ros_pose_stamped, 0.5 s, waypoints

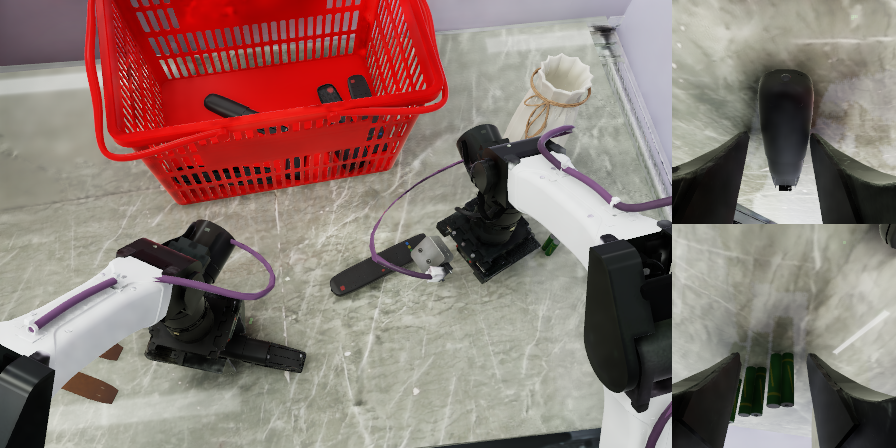R 399 -242 19, -2 -1 -100, 85 53 -2, 54. L 245 149 16, -2 0 -100, 97 -24 -2, 54. Camera 14 0 870, 44 0 -90, -1 -100 0
right_pose: {position: {x: 0.3992, y: -0.2420, z: 0.0193}, orientation: {x: -0.483, y: -0.875, z: 0.008, w: 0.008}}
right_gripper: {position: 0.0542}
left_pose: {position: {x: 0.2455, y: 0.1492, z: 0.0165}, orientation: {x: -0.786, y: -0.618, z: 0.008, w: 0.008}}
left_gripper: {position: 0.0539}

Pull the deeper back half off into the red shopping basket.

right_pose: {position: {x: 0.3605, y: -0.1982, z: 0.0999}, orientation: {x: -0.531, y: -0.844, z: -0.075, w: -0.014}}
right_gripper: {position: 0.0544}
left_pose: {position: {x: 0.2518, y: 0.1450, z: 0.0267}, orientation: {x: -0.785, y: -0.619, z: 0.006, w: -0.008}}
left_gripper: {position: 0.0536}
